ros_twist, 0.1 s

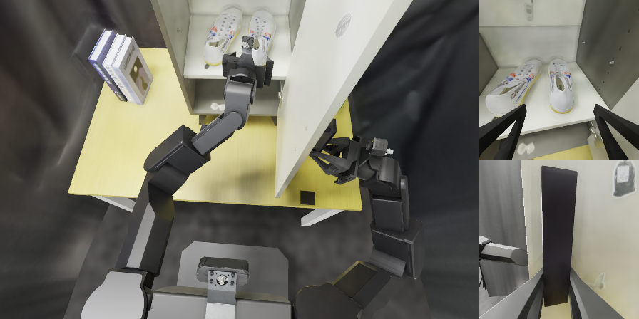R 475 -176 491, 23 96 18, 97 -24 1, 28. L 771 -20 442, 96 -12 -27, -12 -99 1, 90. Base. Camera 237 -28 984, 37 3 -93, 8 -100 0

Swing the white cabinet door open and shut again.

right_twist: {linear: {x: 0.000, y: 0.000, z: 0.000}, angular: {x: 0.00, y: 0.00, z: 0.00}}
right_gripper: {position: 0.023}
left_twist: {linear: {x: -0.089, y: 0.084, z: 0.031}, angular: {x: -0.01, y: -0.09, z: -0.07}}
left_gripper: {position: 0.091}
cmd_vel: {linear: {x: 0.000, y: 0.000}, angular: {z: 0.00}}
